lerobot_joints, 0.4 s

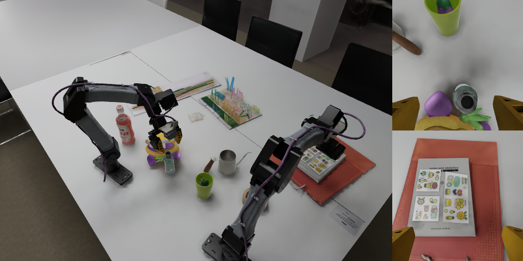R joints -8 112 98 -35 4 5, 520 -393 196, 64 -16 -75, -25 -97 0, 83. L joints -31 73 55 -58 34 66, 167 105 161, -10 -59 -80, -98 19 -1, 69. Camera -357 -445 956, 57 45 -69, 62 -78 0
{"right_j1.pos": -7.9, "right_j2.pos": 111.8, "right_j3.pos": 98.3, "right_j4.pos": -35.4, "right_j5.pos": 4.3, "right_j6.pos": 5.1, "right_grip.pos": 90, "left_j1.pos": -31.0, "left_j2.pos": 73.1, "left_j3.pos": 55.4, "left_j4.pos": -57.6, "left_j5.pos": 33.6, "left_j6.pos": 65.9, "left_grip.pos": 74}

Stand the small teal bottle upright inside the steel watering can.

{"right_j1.pos": -7.9, "right_j2.pos": 111.8, "right_j3.pos": 98.3, "right_j4.pos": -35.4, "right_j5.pos": 4.3, "right_j6.pos": 5.1, "right_grip.pos": 89, "left_j1.pos": -28.4, "left_j2.pos": 71.7, "left_j3.pos": 58.3, "left_j4.pos": -66.4, "left_j5.pos": 29.9, "left_j6.pos": 70.1, "left_grip.pos": 74}
